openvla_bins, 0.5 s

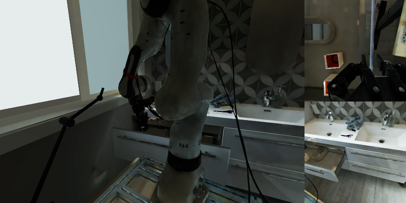R -40 168 828, 32 94 14, -35 26 -90, 25. Camera 324, -1 -97 -23

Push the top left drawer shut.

122 176 101 128 129 125 79
